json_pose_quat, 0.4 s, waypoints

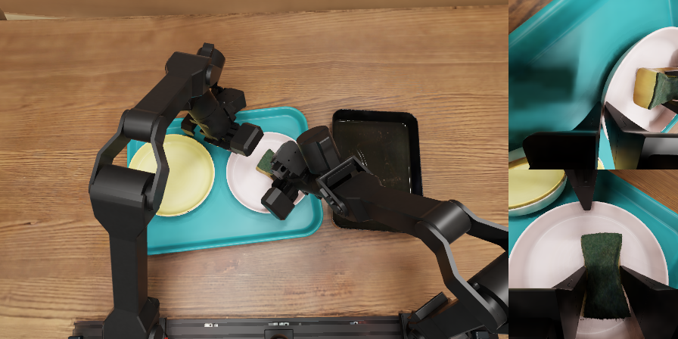R 322 -8 27, 42 49 -76, 78 -63 2, 37. L 374 93 27, -22 -34 -91, -49 -77 40, 2. Camera 62 39 786, 33 1 -94, -2 -100 -2
{"right": {"position": [0.322, -0.008, 0.027], "rotation": [0.138, -0.845, -0.408, -0.315], "gripper": 0.037}, "left": {"position": [0.374, 0.093, 0.027], "rotation": [0.198, 0.940, -0.273, -0.059], "gripper": 0.002}}

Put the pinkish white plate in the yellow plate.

{"right": {"position": [0.304, -0.003, 0.045], "rotation": [0.126, -0.868, -0.369, -0.306], "gripper": 0.031}, "left": {"position": [0.375, 0.093, 0.027], "rotation": [0.196, 0.941, -0.272, -0.055], "gripper": 0.000}}
